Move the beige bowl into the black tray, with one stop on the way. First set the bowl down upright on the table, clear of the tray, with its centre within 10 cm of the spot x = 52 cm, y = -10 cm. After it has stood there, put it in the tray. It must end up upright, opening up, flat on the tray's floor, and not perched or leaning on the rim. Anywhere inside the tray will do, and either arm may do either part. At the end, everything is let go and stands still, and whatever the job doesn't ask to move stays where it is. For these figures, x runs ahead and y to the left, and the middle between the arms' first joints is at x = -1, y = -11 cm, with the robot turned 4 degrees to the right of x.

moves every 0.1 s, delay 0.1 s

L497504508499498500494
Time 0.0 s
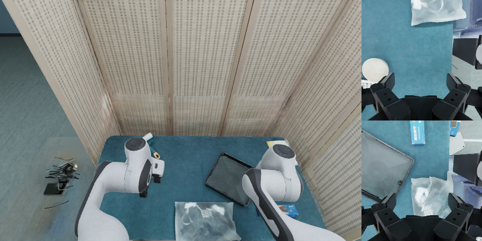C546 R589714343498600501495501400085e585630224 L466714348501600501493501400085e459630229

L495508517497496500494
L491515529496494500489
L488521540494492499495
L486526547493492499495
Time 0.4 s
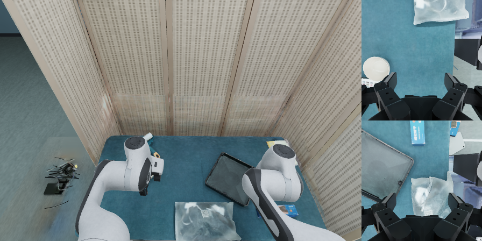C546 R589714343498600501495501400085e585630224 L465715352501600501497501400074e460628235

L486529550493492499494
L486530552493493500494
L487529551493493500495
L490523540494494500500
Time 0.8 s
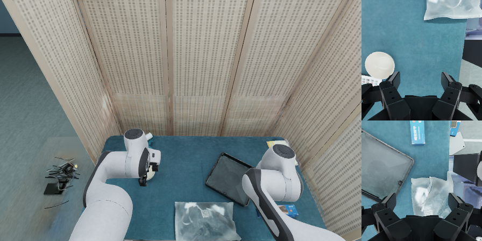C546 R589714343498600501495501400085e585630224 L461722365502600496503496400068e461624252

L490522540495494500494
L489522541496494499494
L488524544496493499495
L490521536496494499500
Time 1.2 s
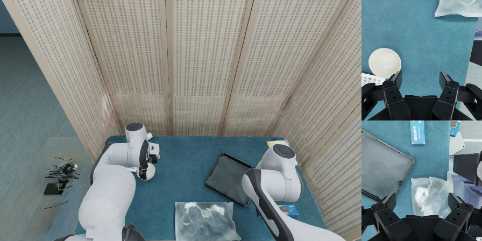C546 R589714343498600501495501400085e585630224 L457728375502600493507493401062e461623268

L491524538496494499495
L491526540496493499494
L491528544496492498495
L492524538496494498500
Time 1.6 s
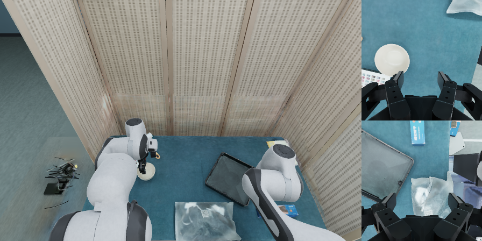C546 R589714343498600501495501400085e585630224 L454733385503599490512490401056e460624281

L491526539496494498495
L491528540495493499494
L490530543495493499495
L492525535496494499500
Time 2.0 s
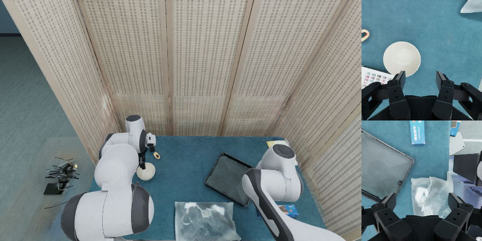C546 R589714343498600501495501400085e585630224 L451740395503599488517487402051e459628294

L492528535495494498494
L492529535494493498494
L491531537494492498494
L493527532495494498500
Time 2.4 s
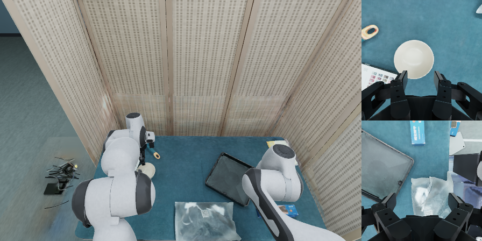C546 R589714343498600501495501400085e585630224 L449747405505599485521484404045e459634306

L493531531495494498500
L494531528495493498500
L495530526495493499500
L496525521495494499500
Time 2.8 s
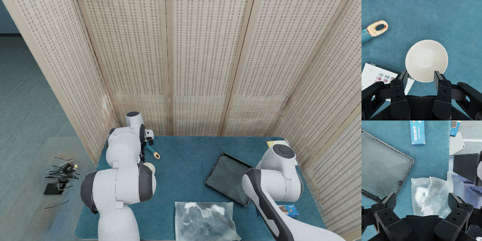C546 R589714343498600501495501400085e585630224 L446755412506598482526481405045e458641316

L498523517495494499500
L499521513496495498500
L499519510496495498500
L499517507496495498500
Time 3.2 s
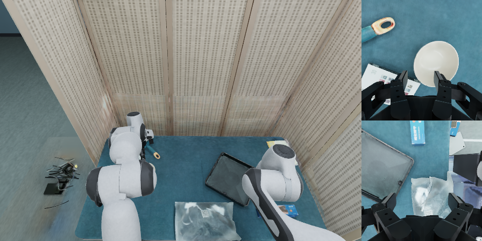C546 R589714343498600501495501400085e585630224 L445761416507598480529479407045e457647322

L499515506497495499500
L500512505497496499500
L501512504497495499500
L502512502496495498500
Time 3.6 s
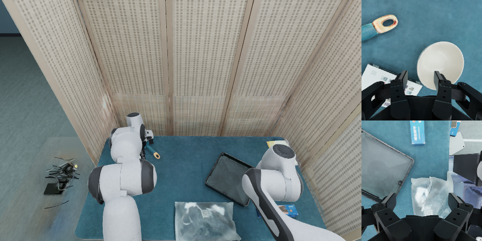C546 R589714343498600501495501400085e585630224 L445764417507597478531477408045e456649324

L502513501496494498500
L501511501496495498500
L500509502497496499500
L500507502498497499500
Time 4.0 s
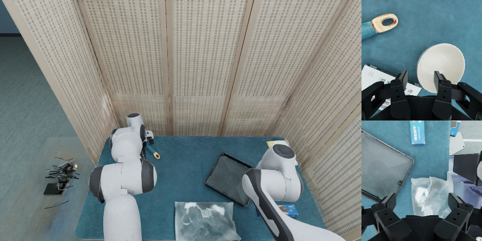C546 R589714343498600501495501400085e585630224 L445766417509597477534475409045e456651326

L501505502498497499500
L501504501498497499500
L501504501498498499500
L500504502
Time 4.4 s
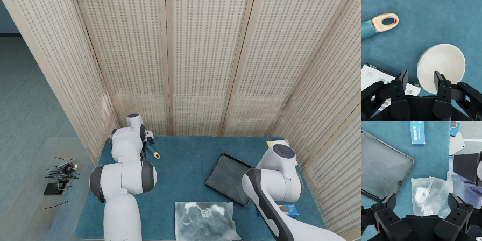C546 R589714343498600501495501400085e585630224 L445766417509597476535474410045e456652326

L500504502
L500503501
hold
hold
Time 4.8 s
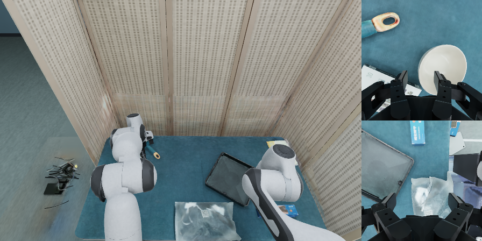C546 R589714343498600501495501400085e585630224 L445768418510596475536473411045e456653327

L500498499
L500497499
L500498499
L501498499
L501498498
L501498498
L501499498
L501499498
L501499498
L501499498
L501499498
L501499498
L501499498
L501499498
L501499498
L500499498
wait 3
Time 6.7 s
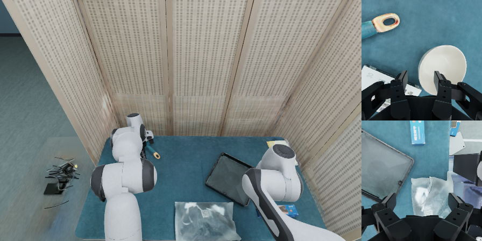C546 R589714343498600501495501400085e585630224 L446767418510596475536473411045e456653327

L498508499
L496516499
L496526498
L496535498
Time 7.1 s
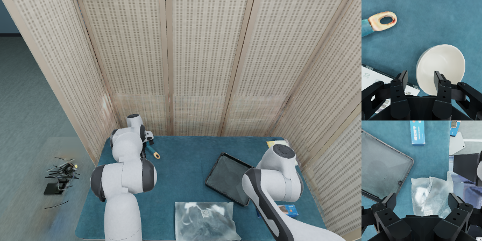C546 R589714343498600501495501400085e585630224 L446769416510596474536472411045e456653327

L496537499
L497537501
L498530504
L499523506
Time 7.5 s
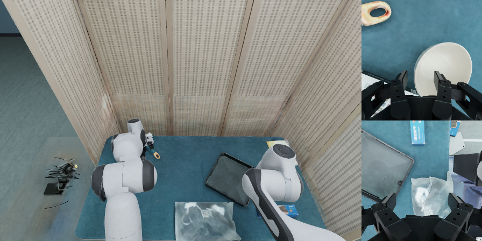C546 R589714343498600501495501400085e585630224 L445777413510596473537472411045e456654328

L499516508
L499511509
L499509509
L499509509
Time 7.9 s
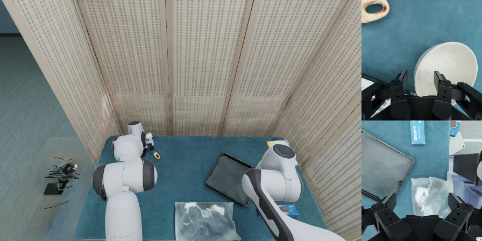C546 R589714343498600501495501400085e585630224 L445779413510596473537472411045e456655329

L499509509502501499460
L499508508502501499460
L499507506501501499460
L499504505500501499473
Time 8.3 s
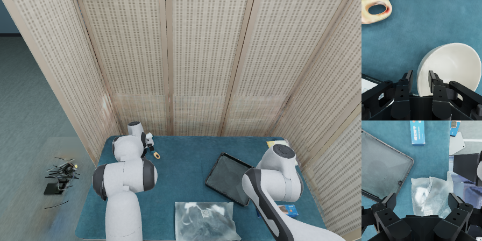C546 R589714343498600501495501400085e585630224 L445781414510596475536473411011e456656330

L499501504500500499489
L499500504500500500494
L500500503500500500494
L500500501500500500494
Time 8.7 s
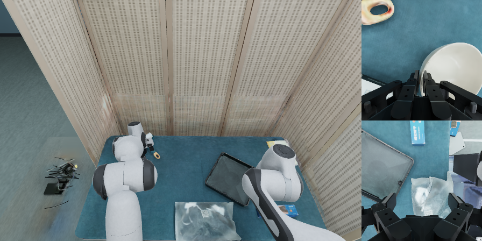C546 R589714343498600501495501400085e585630224 L445781415510596476536474411006e456656330

hold
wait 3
L502491499
L504482499
L520471496
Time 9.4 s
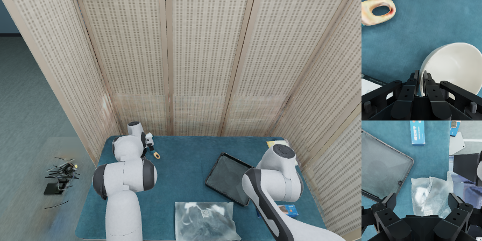C546 R589714343498600501495501400085e585630224 L445781415510596476536474410006e456656330

L535460492
L546462488
L552468484
L552477480
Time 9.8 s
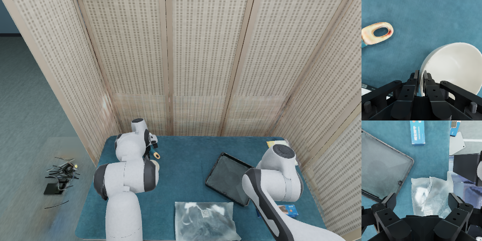C546 R589714343498600501495501400085e585630224 L456774417511596476534474410006e459654328

L537485479
L534490478499498502494
L534491479499497501494
L540490479500497501494
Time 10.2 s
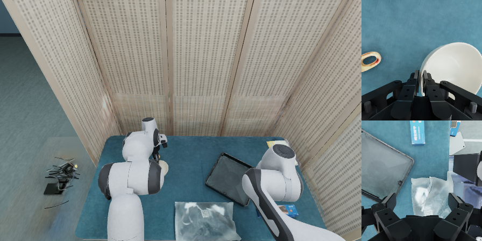C546 R589714343498600501495501400085e585630224 L469773415511596475534472410006e463652327

L532489482
L535489482501498502494
L537488482501498502494
L542489481501497502494
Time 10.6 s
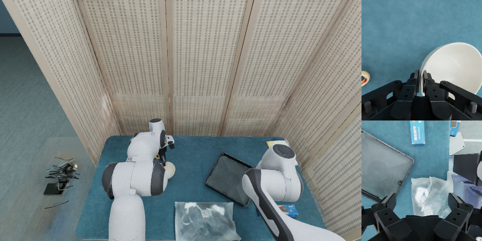C546 R589714343498600501495501400085e585630224 L480773413511596474533472410006e467651326

L533489482501497501494
L534489482501497501494
L535490482501497501494
L540490482502497502494
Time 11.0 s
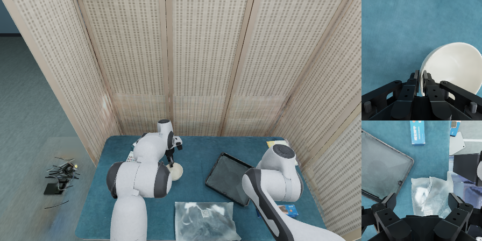C546 R589714343498600501495501400085e585630224 L492773411511596473534471410006e470651325

L531490483502498502494
L532491483502498502494
L529493483501498502494
L527493484501497501494
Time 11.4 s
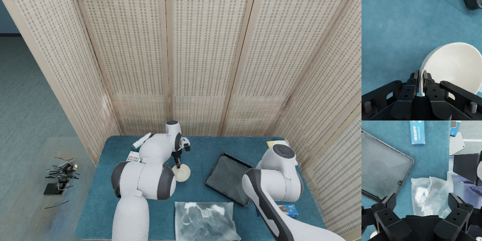C546 R589714343498600501495501400085e585630224 L503773409511596474533472410006e474651325

L521494486501497501494
L517498488501497501494
L512501489501497502494
L510503490501497502494
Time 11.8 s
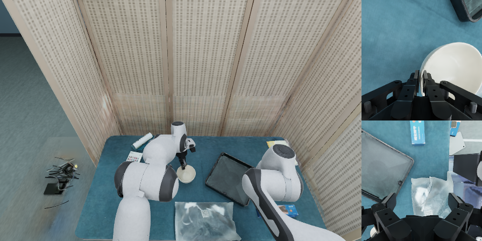C546 R589714343498600501495501400085e585630224 L510773407511596474534472410006e476651324

L509504491501498502494
L509505491
L507503492501498501494
L505504493501497501494
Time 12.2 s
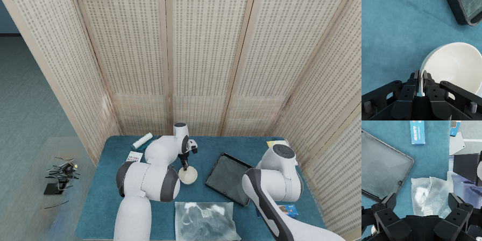C546 R589714343498600501495501400085e585630224 L513775406511596474533472410006e477652325

L503505494502497501494
L502506494502497502494
L502504493501498502494
L502502493
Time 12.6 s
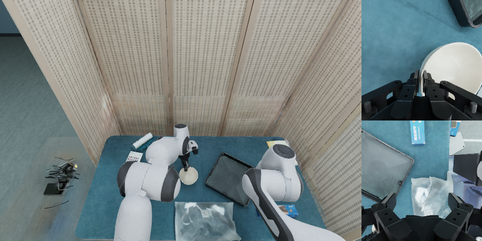C546 R589714343498600501495501400085e585630224 L513777406511596474534472410006e477652325

L501499494
L501498495
L500497495501498501494
L500497495501498501494
L500497495
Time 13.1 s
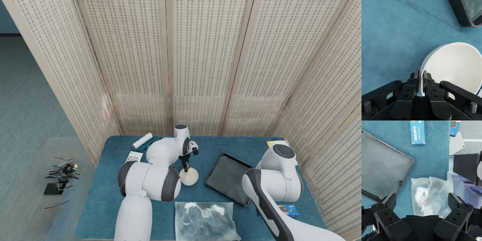C546 R589714343498600501495501400085e585630224 L514778406511596474534472410006e478653325

L500497495
L499496495
L497495496
L497494497
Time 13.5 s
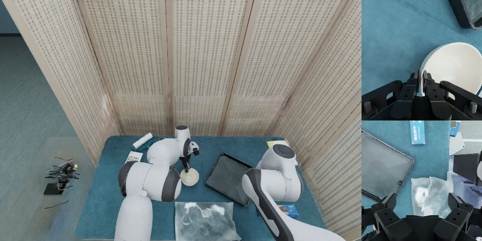C546 R589714343498600501495501400085e585630224 L514778405510596474535472411006e478652325

L497495498
L498497499
hold
L501502500
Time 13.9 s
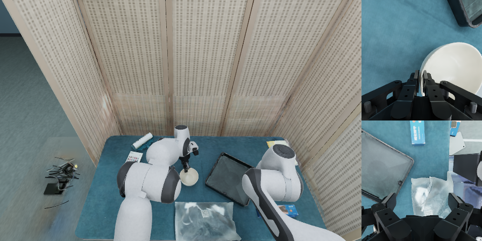C546 R589714343498600501495501400085e585630224 L513776404510596475536473411006e478651324

L501503501
L501502501
L501502502
L501502502
L501502502
L501502502
L501502502
L501502502
L501502502
L501502502
L501506502
L501509502
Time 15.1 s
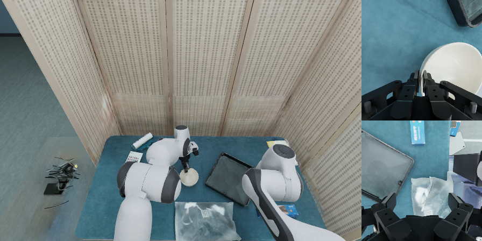C546 R589714343498600501495501400085e585630224 L514776404510596475536473411006e478651324

L501510502
L501511502
L501510502
L501508502
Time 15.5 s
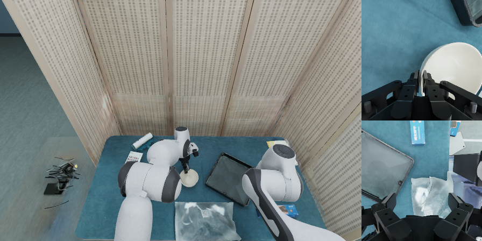C546 R589714343498600501495501400085e585630224 L514780404510596475536473411006e478652325

L501506503
L501506503
L501506503
L501506503
L501506503
L501506503
L501506503500500500538
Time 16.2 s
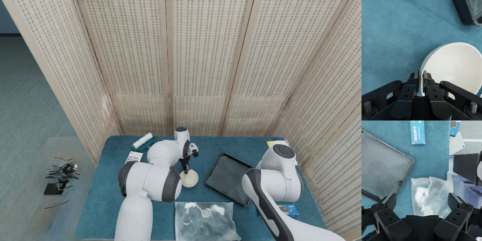C546 R589714343498600501495501400085e585630224 L514780404510596475536473411006e478653325

L501506503500500500538
L501506503500500500538
L501504502500500500525
L501499501500500500512
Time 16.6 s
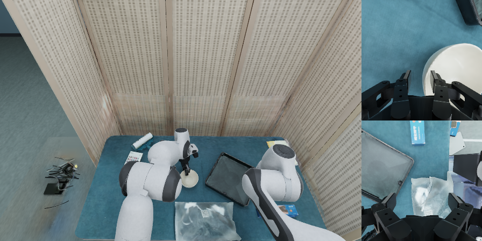C546 R589714343498600501495501400085e585630224 L514783404510596475536473411044e479654326

L500494500
L500492500
L499493498
L499494496
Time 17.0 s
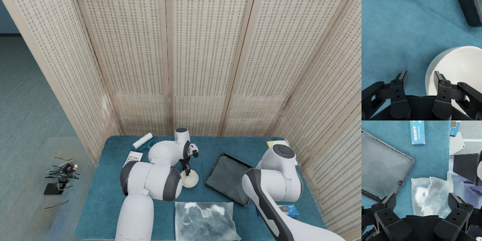C546 R589714343498600501495501400085e585630224 L514783406510596476536473411044e479655327

L498495495
L498496495
L498496495
L498497495
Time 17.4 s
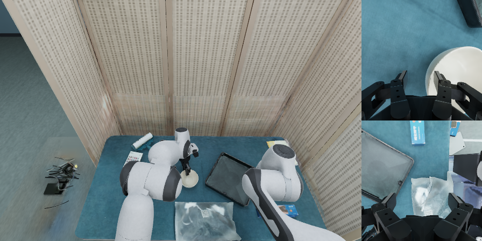C546 R589714343498600501495501400085e585630224 L514782405510596475536473411044e479654326

L498498496
L498500496
L498501497
L499501498
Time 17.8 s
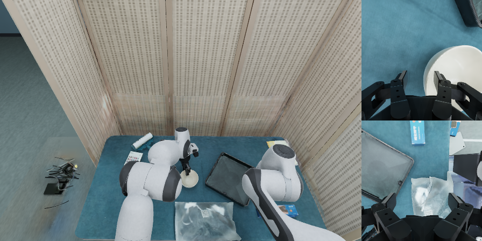C546 R589714343498600501495501400085e585630224 L514781405510596475536473411044e479654326

hold
hold
hold
hold
L500500501501500500460
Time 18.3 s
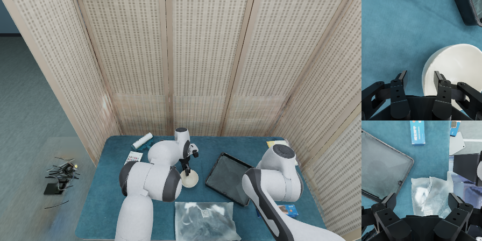C546 R589714343498600501495501400085e585630224 L514782404510596474536472411044e479653326

L500501501501500500460
L500501501501500500460
L500501501500500500474
L500501501500500500490
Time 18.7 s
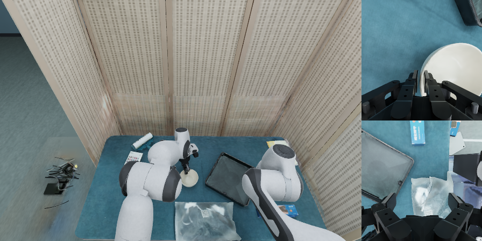C546 R589714343498600501495501400085e585630224 L514781404510596475536473411006e478653326

L499504501500500500494
L499504500500500500494
L500503501500500500494
L500503502
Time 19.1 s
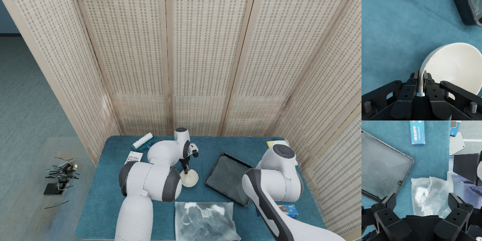C546 R589714343498600501495501400085e585630224 L514781404510596475536473411006e478652325

L500503502
L500503502
L500503502
L501494502
L501484502
L509466502500497500494
L517447502500494500494
L531445500500490500494
L543450498499488500494
L550461496498487500494
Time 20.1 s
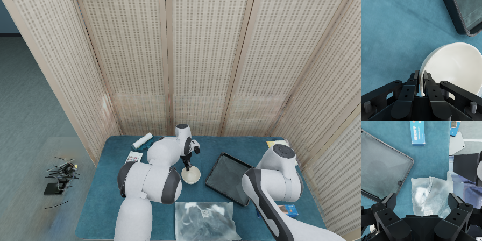C546 R589714343498600501495501400085e585630224 L519770406512597478542475413006e479650322

L538476495498491500494
L538486496498491500494
L540492498497490500494
L546493500498488500494
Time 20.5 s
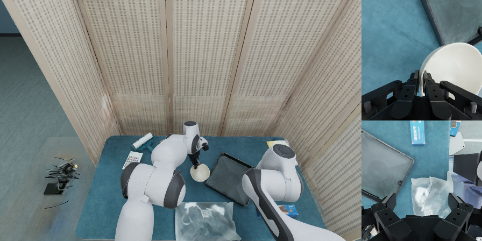C546 R589714343498600501495501400085e585630224 L531766404514597479550474417006e483648320

L539494503498490500494
L543496504498490499494
L546497505498489499494
L551498506499488499494
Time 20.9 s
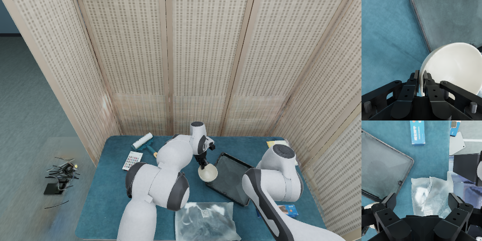C546 R589714343498600501495501400085e585630224 L542765404516597479558474423006e486650320

L541498506499490499494
L544498506499490499494
L546497507499489499494
L551496507499488499494
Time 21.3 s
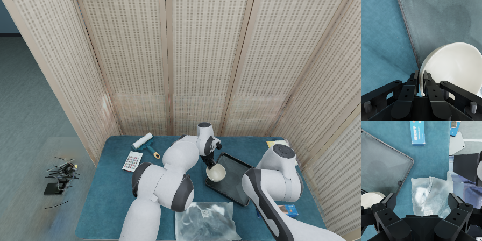C546 R589714343498600501495501400085e585630224 L553765404518596481566474429006e490653321

L542496507499490499494
L543498506499490499494
L541499506499489499494
L539500507500489499494
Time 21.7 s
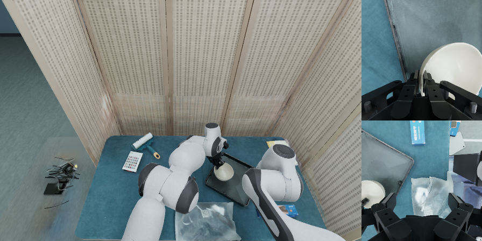C546 R589714343498600501495501400085e585630224 L564765404520596482572474436006e495657322

L533499506500491499494
L529501506500491499494
L525501506499491499494
L522501506499492500494
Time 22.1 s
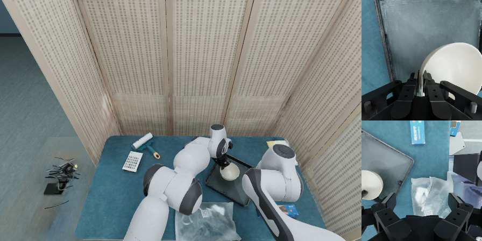C546 R589714343498600501495501400085e585630224 L572767404521596484577474442006e498660322

L519501506499493500494
L518501506500493500494
L516499505500495499494
L514500505500493499494
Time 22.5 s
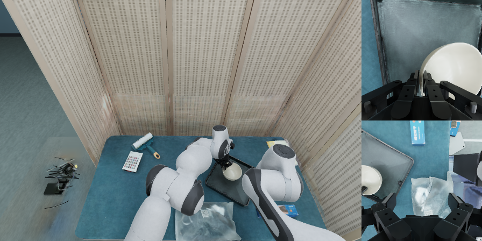C546 R589714343498600501495501400085e585630224 L575768405522596485580474447006e499662323

L512502504500491499494
L511503505500490500494
L509502503500493500494
L507499502499495500494
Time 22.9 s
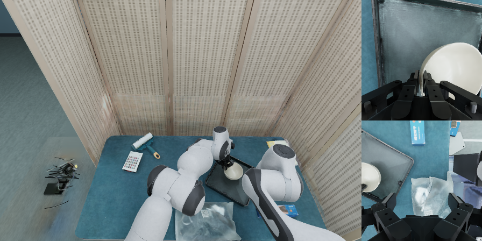C546 R589714343498600501495501400085e585630224 L577770406523596487584473452006e500663323

L507497501499497500494
L506495502
L506495502
L506495502
